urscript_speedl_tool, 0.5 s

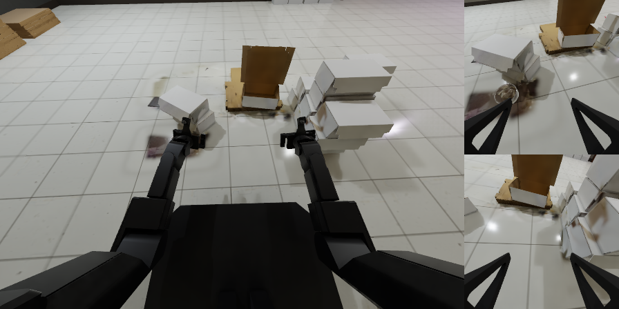R 297 510 399, 7 53 84, 99 -17 2, 99. L -188 514 405, 13 52 84, 98 5 -18, 99. Base. Camera 818, 0 87 49, 100 0 0

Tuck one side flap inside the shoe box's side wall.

speedl(in_tool([0.000, 0.000, 0.000, 0.00, 0.00, 0.00]), a=5) # right
rq_move(2) # right
speedl(in_tool([0.097, 0.246, 0.050, -0.89, 0.20, 0.34]), a=5) # left
rq_move(2) # left
set_base([0.000, 0.000, 0.000])
